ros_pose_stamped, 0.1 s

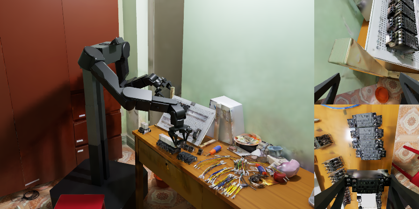R 588 -251 86, 13 -9 -99, -60 -80 -1, 69. L 373 216 205, 78 -3 -62, -35 -85 -39, 99. Camera 970 -1741 874, -31 89 -34, 94 33 0
right_pose: {position: {x: 0.5875, y: -0.2509, z: 0.0865}, orientation: {x: 0.945, y: -0.316, z: 0.077, w: 0.022}}
right_gripper: {position: 0.0695}
left_pose: {position: {x: 0.3734, y: 0.2159, z: 0.2047}, orientation: {x: -0.865, y: 0.252, z: -0.421, w: 0.105}}
left_gripper: {position: 0.0987}

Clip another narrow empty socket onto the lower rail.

right_pose: {position: {x: 0.5903, y: -0.2226, z: 0.1074}, orientation: {x: 0.947, y: -0.304, z: 0.095, w: -0.034}}
right_gripper: {position: 0.0554}
